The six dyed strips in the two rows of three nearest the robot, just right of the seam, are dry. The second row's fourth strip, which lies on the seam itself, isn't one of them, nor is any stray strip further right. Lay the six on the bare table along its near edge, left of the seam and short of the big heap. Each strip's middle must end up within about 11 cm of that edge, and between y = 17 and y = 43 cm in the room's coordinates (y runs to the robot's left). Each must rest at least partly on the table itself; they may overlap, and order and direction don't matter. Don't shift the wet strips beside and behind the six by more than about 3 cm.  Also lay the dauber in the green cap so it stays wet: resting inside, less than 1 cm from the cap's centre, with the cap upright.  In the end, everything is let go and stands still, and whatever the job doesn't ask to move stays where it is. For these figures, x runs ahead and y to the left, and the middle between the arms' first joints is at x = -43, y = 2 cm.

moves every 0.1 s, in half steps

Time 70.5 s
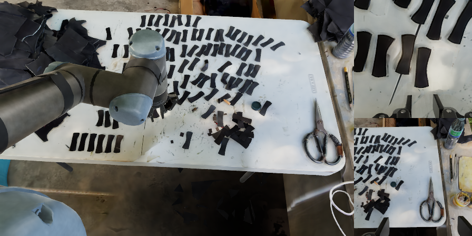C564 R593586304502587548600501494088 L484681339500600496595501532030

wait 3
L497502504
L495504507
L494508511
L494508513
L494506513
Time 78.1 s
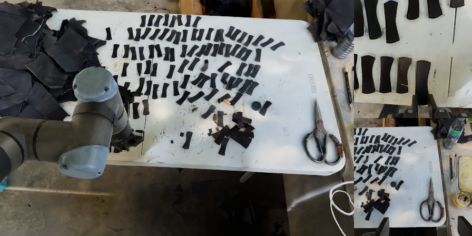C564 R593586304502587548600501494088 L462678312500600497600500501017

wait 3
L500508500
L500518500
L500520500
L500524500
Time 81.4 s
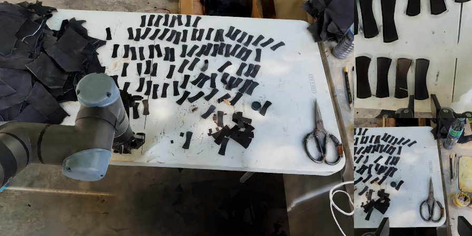C564 R593586304502587548600501494088 L462682312500600496600500501024

L500488502
L500492502
L500494502
L500496502
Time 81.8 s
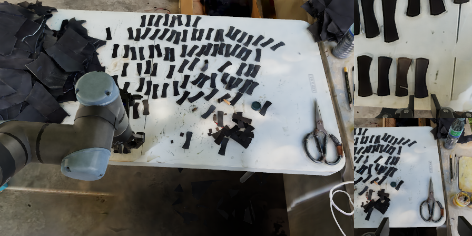C564 R593586304502587548600501494088 L462681312500600496600500501024

hold
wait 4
L505500507500504500500
L522496528500518500500
L547492558500536498500
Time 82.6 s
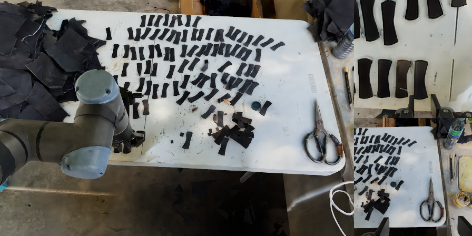C564 R593586304502587548600501494088 L462680313500600497600500499024

L581490588498560498500
L615490616498582498500
L649492633499600496500
L676498640499612496500
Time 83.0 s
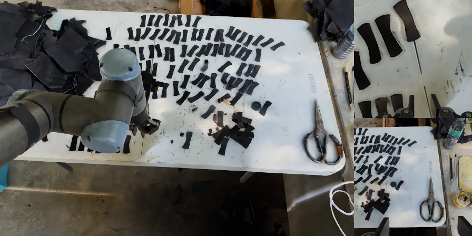C564 R593586304502587548600501494088 L472679324500600497597499474024

L697506637499618496500
L705514622499616496500
L700520603499608496500
L678522579498592498500
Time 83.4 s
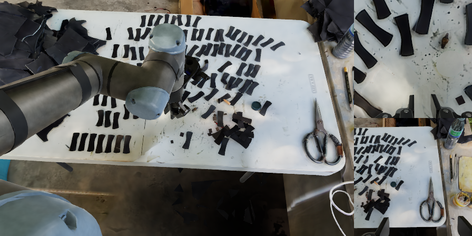C564 R593586304502587548600501494088 L497679342500600496570497429024

L637520554500570498500
L592516531500546498500
L554512517500528500500
L529508507500514500500
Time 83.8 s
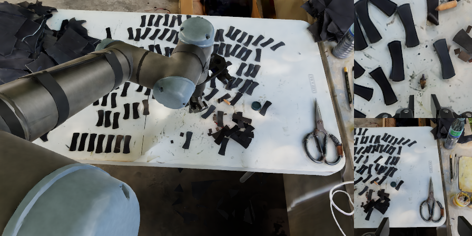C564 R593586304502587548600501494088 L510681347500600497552497415024

L514506502500506500500
L508504499
L504504499
L502504498
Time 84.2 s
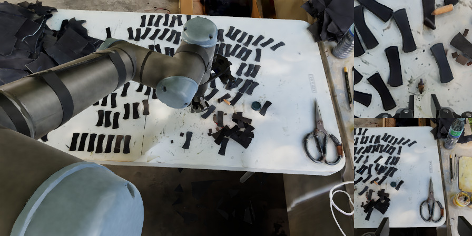C564 R593586304502587548600501494088 L512681347500600497550497413024

hold
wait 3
L504506503
L509512506
L513518508
